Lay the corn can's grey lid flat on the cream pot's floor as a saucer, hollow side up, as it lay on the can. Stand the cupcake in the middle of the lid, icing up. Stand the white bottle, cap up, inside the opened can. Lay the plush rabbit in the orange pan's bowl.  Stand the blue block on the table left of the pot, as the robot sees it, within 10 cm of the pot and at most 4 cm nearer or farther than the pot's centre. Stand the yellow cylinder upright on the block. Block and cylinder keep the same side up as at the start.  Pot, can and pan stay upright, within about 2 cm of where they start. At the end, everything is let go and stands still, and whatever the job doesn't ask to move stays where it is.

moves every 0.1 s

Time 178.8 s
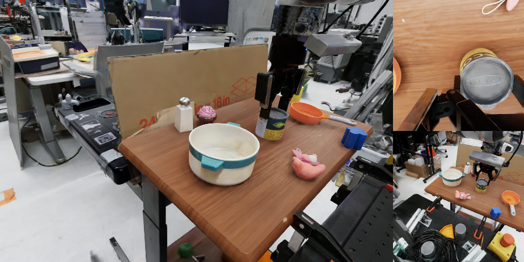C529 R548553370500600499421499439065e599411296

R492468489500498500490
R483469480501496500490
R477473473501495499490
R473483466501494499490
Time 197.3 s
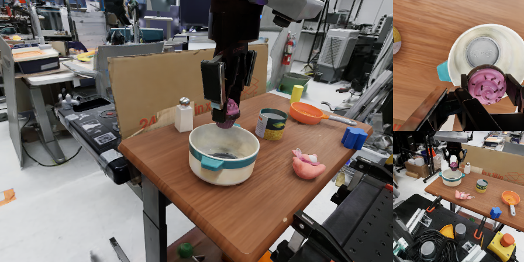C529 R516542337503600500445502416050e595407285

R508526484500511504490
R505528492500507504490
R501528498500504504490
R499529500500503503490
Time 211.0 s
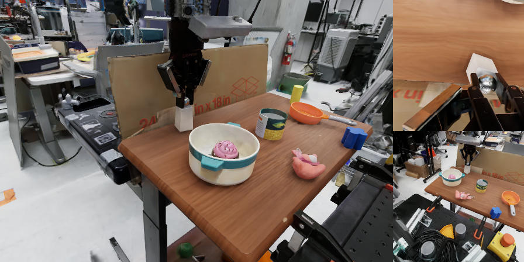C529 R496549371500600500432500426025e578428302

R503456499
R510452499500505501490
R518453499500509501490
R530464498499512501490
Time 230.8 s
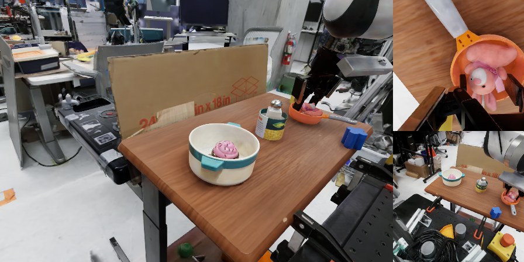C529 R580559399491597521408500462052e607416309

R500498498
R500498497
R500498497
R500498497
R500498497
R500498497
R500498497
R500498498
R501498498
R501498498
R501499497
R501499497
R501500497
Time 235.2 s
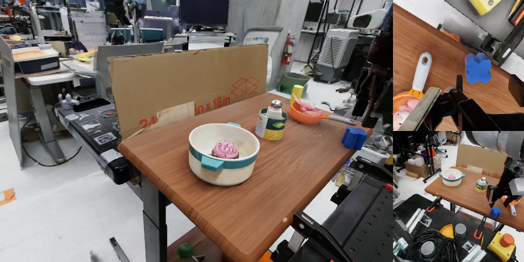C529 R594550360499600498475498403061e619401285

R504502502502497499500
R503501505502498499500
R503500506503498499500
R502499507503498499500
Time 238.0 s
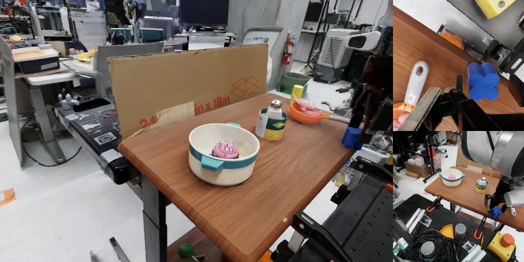C529 R595559360500600500478500403061e617404292

R499504503
R499502504
R499502504
R499502504
R499502504
R499502504
R499502503
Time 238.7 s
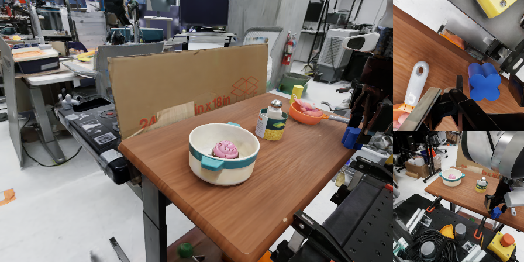C529 R595560361500600500478500403061e617404293

R500501502
hold
hold
hold
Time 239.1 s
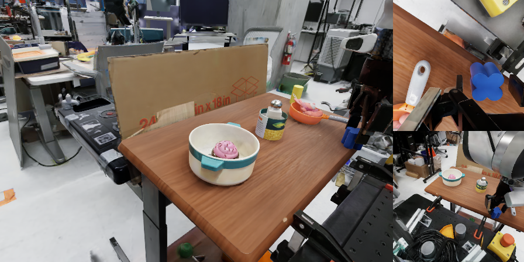C529 R595560361500600500478500403061e616405294

hold
hold
R501499499500499500460
R501499499500499500460
R501499499500499500460
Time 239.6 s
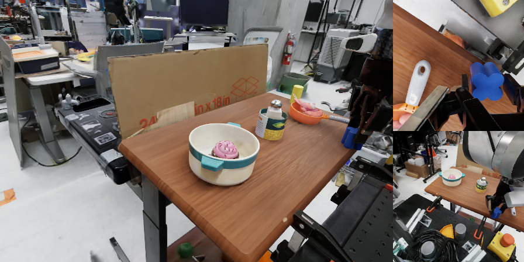C529 R595560361500600500478500403043e616405294

R501499499500499500460
R501499499500499500462
R501499499500499500464
R501499499500499500464
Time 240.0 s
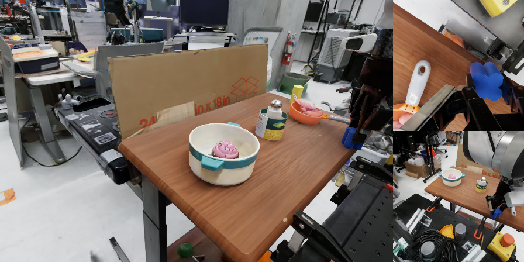C529 R595560361500600500478500403036e616405294

R501499499500499500464
hold
hold
hold
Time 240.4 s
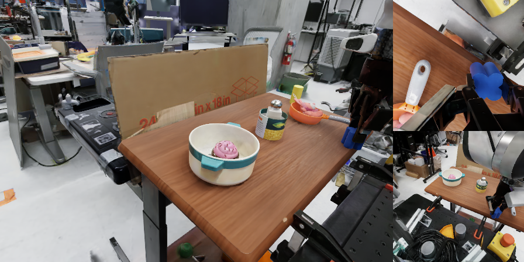C529 R595560361500600500478500402036e616405294

hold
R500490497
R499480496
R491469493499499500490
R483461490499498500490
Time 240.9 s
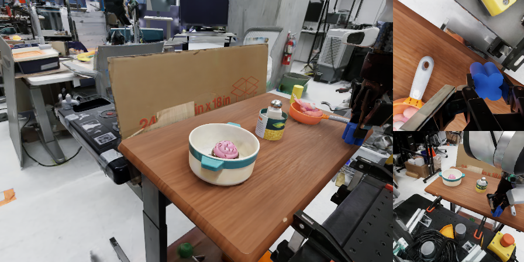C529 R594556362500600500479500402036e617403291

R471462486499496500490
R462467483499495500490
R456475479499495500490
R454481477499496499490
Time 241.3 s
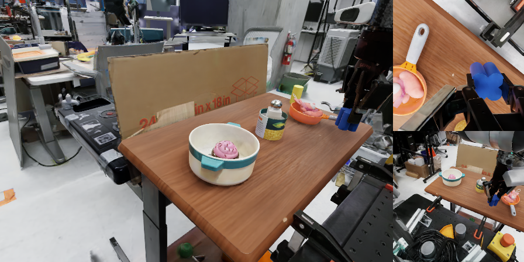C529 R585547359499600501486501401036e618400283

R453484477499497499490
R454485478498497499490
R455484480498496499490
R455483482499496499490
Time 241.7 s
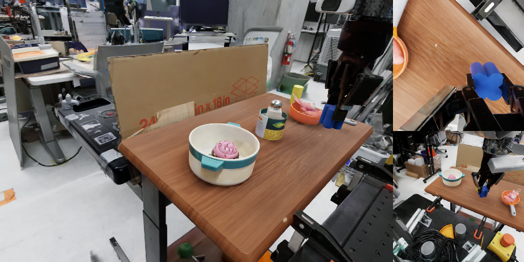C529 R572544353499600501492501400036e616399279

R453483483499496499490
R452483483499496499490
R452484483498496499490
R453484483498496499490
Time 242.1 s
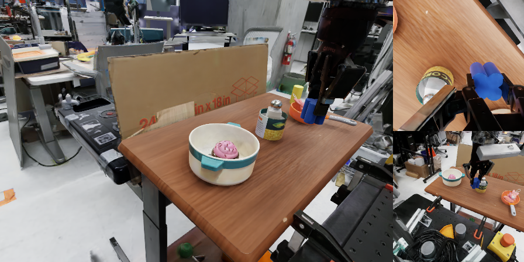C529 R559540349499600501499501400036e614399277

R453484483498496499490
R452484483498496499490
R451485482498496499490
R450486482498496499490
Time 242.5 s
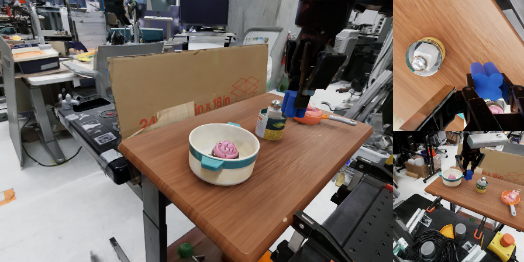C529 R546535345499600501507501400036e613399275

R450487482498496499490
R450489483498496499490
R449490483498496498490
R449491483498496498490
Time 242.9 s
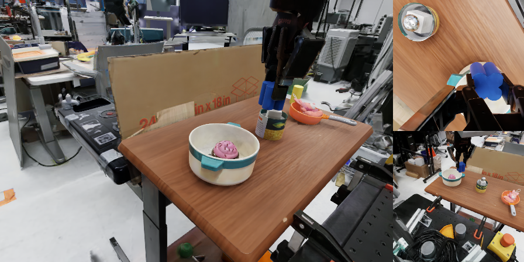C529 R533530340498600501513502401036e610400275

R449492484498496498490
R449492484498495498490
R449492485498495498490
R448492485498496498490
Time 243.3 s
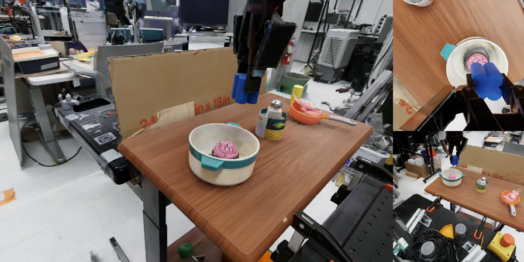C529 R520526335498600501520502402036e607401276

R448492484498496497490
R448492484498496497490
R447493483499496497490
R447495483499497498490
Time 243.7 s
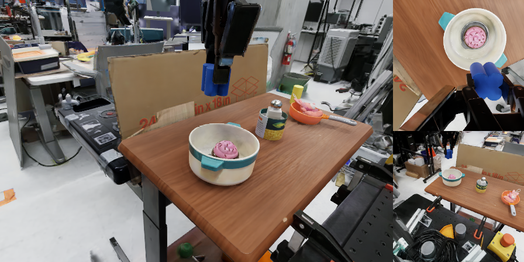C529 R507522331498600501526502404036e602403279

R451508484499497498490
R455520486498497498490
R467536490498498497490
R476546493498500497490
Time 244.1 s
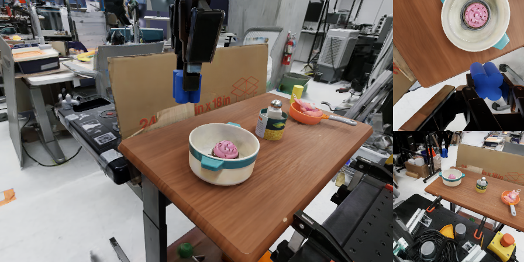C529 R498526328499600500531501405036e596406283

R483552496
R484553498
R486553499
R486551498
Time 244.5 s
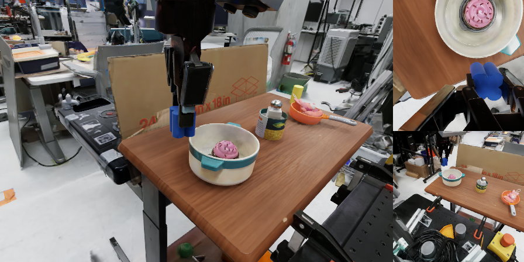C529 R497540328501600499531499405036e590411288

R487539498
R487534497
R489530497
R492535497
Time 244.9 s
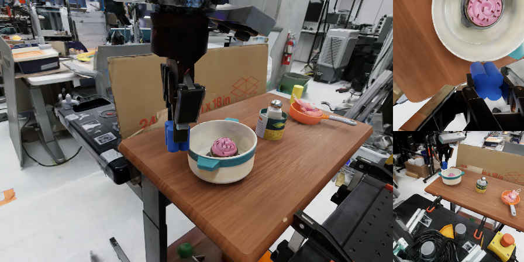C529 R495545327499600500531500405036e587414291

R495539498
R497542498
R501544499
R504545498499501497490
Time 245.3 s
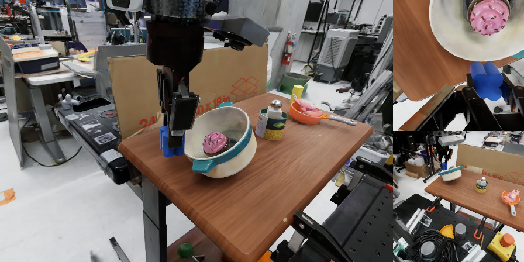C529 R494549328499600500531500405036e585416292

R502542498
R496531497
R492521496
R490513497
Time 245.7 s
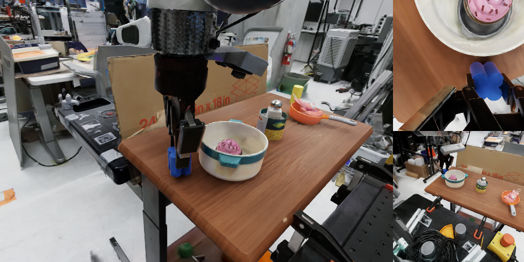C529 R496558328501600498532498405036e582419295

R490509497
R490507497
R490507497
R490507497
R490507497
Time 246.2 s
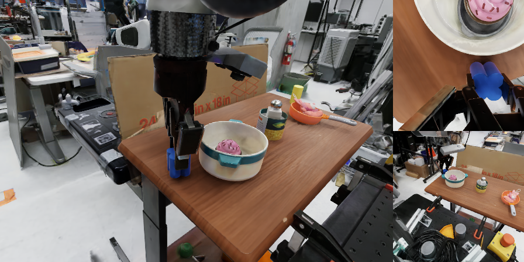C529 R496559327500600499531499405036e582420295

R491507498
R494505499
R497503500
R499501501
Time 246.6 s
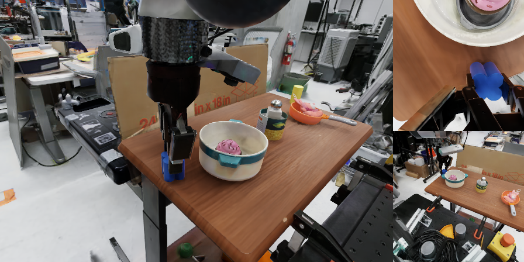C529 R494560327500600500530500405036e580421295

hold
hold
hold
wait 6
R501501500500500500522
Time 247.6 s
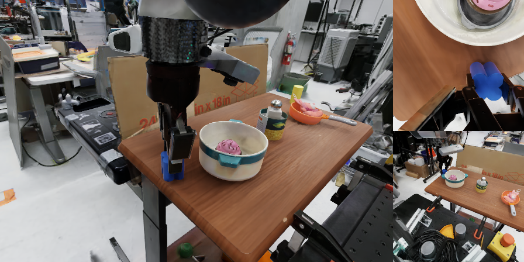C529 R494560327500600500530500405036e580421295

R501501500500500500522
R501501500500500500522
R501500500500500500516
R499497500500500501507
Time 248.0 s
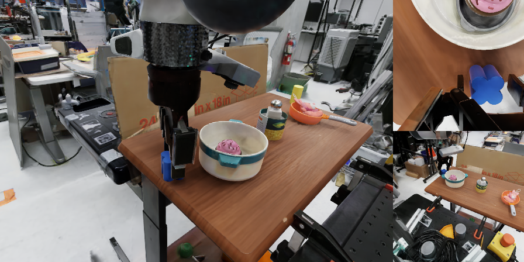C529 R494561327501600499530499405058e579421295

R499496500
R499496500
R500496500
R501496500
R501496499
R501496499
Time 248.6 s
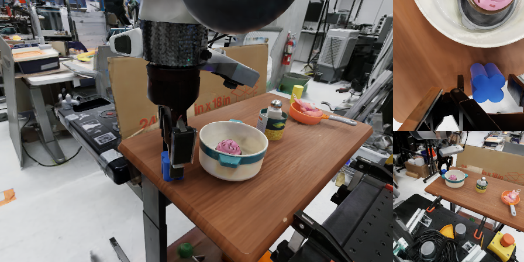C529 R494561327500600500530500405058e580421295

R501497499
R502498499
R502499499
R503500498
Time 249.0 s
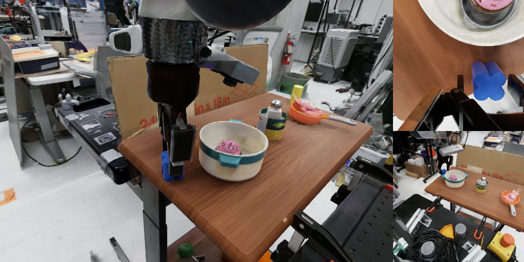C529 R493560328499600500530500405058e580421295

R503500498
R502500498
R502500498
hold
hold
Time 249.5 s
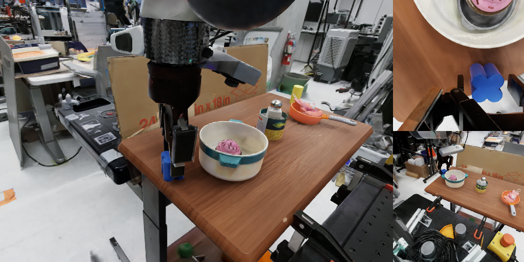C529 R494560327500600500530500405058e580421295

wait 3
R501491499
R502482499
R502470499
R502460499
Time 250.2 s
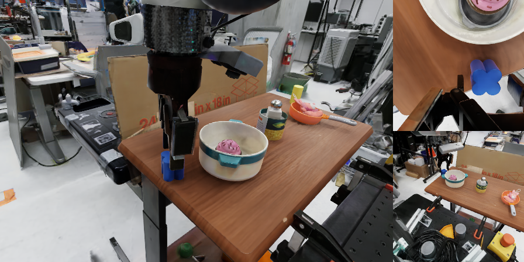C529 R493556327499600500530501405058e582418294

R509456501499496500506
R516456503498492501506
R529470507497487503505
R540484510496484504500
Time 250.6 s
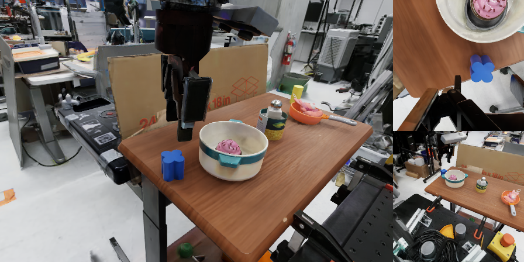C529 R497544329496600499538500407064e589412291

R546497511495482504500
R542503510496483506500
R531504507497486506500
R523503505498489505500
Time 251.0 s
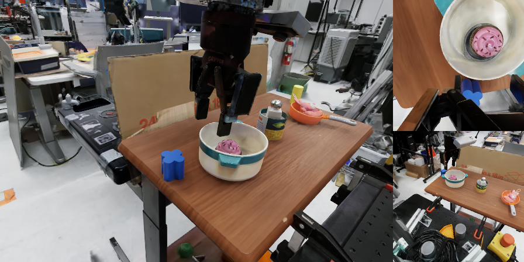C529 R510545333494600494552498415064e597409291

R517501503499491505500
R512500503499492505500
R510500503499494504500
R508499504500495504500
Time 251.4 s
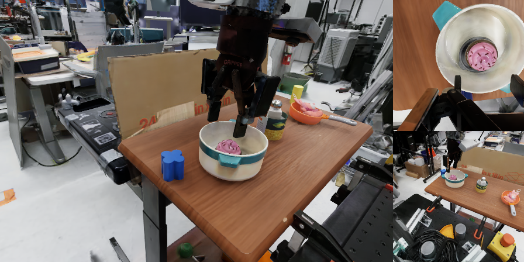C529 R516545334492599491558498419064e600408291

R504499503500496503500
R503499503500497503500
R503499503500498503500
R504499504
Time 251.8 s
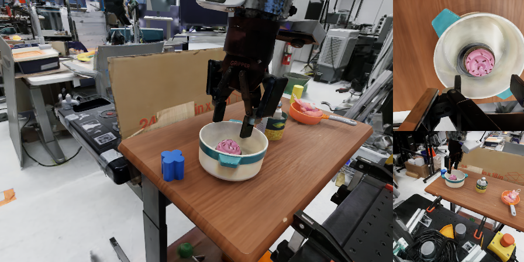C529 R518546334491599491561498421064e601407291

R504499504
R501498503
R498498502
R496497501
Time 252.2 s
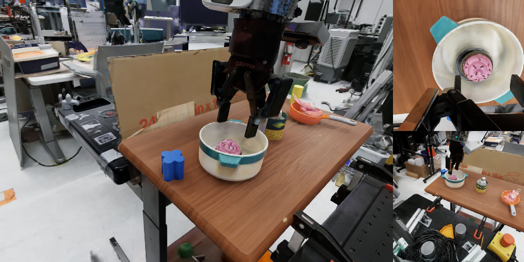C529 R520546335491599491561498421064e602407291

R495498501
R495498501
R497498501
R498499501
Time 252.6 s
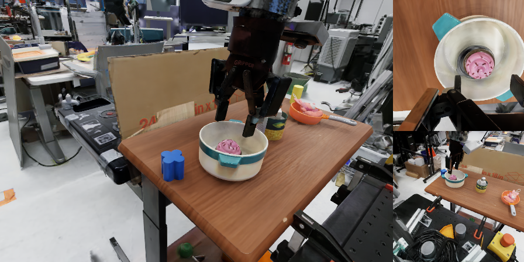C529 R519545335489599491561499421064e602407291

hold
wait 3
R499506501
R498512503
R498518503
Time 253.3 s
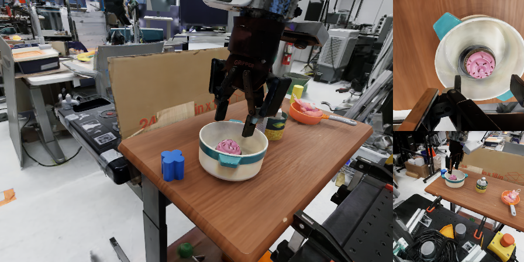C529 R519546335489599491561500421064e601407291

R498523503
R499527503
R499528503
R499523504
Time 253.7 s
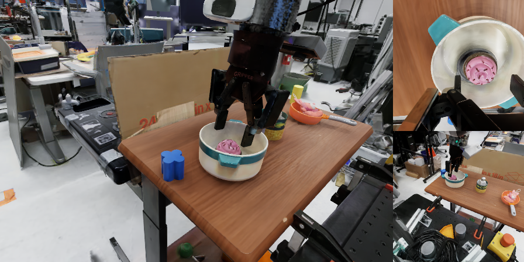C529 R519551335488599490560500420064e600409293

R498521504
R498518504
R498518504
R498517503
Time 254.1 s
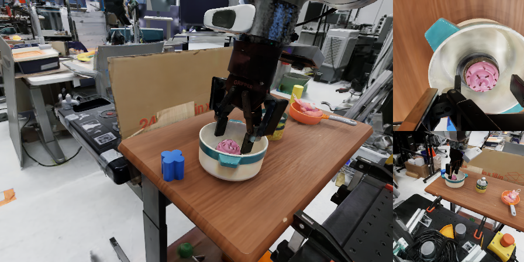C529 R519554335487599490560500420064e599410296

R498518503
R497518503
R497516503
R497514503
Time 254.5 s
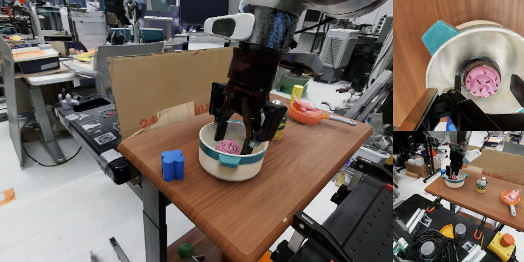C529 R519556335487599490561500420064e598411297

R497511503
R497510503
R497509504
R497509504
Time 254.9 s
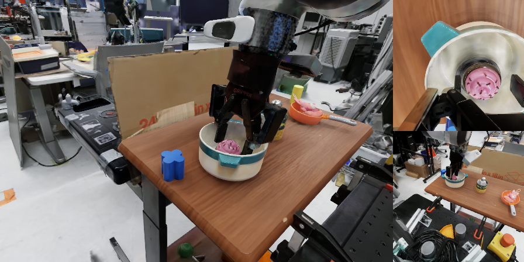C529 R520557335488599491561500421064e598412297

R496508503
R495505503
R495503503
R497501503
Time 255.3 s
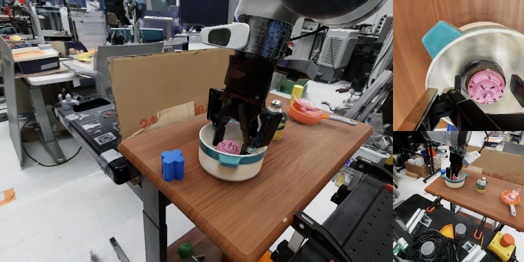C529 R519559335489599491561500421064e596413298

R499499502
R500499500
R501499499
R501499498
R501499498
R501499498
R502499498
R502499499
R502499499
R502499499
R502499499
R502499499
R502499499
R502499499
R502499499
R502499499
R501499499
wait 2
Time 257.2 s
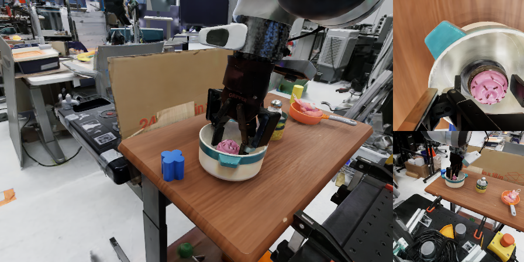C529 R518559336489599491561500421064e596413299

R501498499500500500460
R501498499500500500460
R501498500500500500460
R501499500500500500460
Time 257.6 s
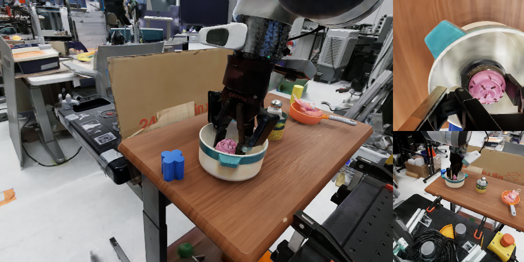C529 R518559336489599491561500421050e596413299

R501499500500500500460
R501500500500500500460
R501500500500500500460
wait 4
R499498499
R498495498
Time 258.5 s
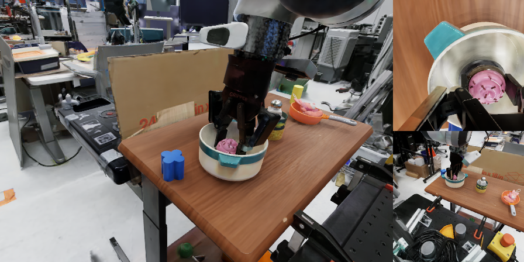C529 R519559336489599491561500421050e596413298

R496496497
R495497496
R495501496
R496504497
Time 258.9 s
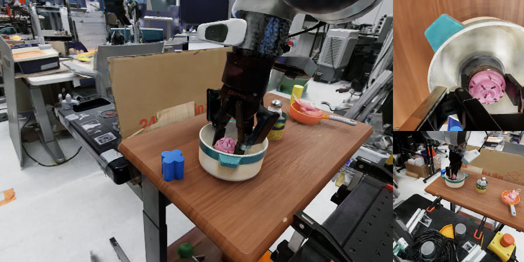C529 R518558335489599491561500421050e597413298

R497505498
R497505498
R497504499
R496504499
R496504499
R496504499
R497504500
